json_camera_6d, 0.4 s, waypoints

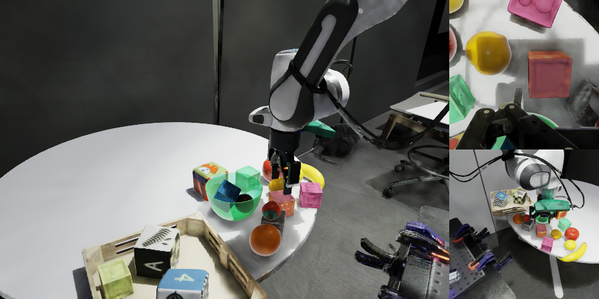R 147 93 901, -1 90 44, 26 43 -87, 76. Camera 566, 0 -90 -44
{"arm": {"position": [0.147, 0.093, 0.901], "rotation": [0.966, -0.111, 0.235, 0.260, 0.429, -0.865], "gripper": 0.076}}

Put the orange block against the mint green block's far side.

{"arm": {"position": [0.147, 0.136, 0.923], "rotation": [0.964, -0.114, 0.239, 0.264, 0.426, -0.865], "gripper": 0.076}}
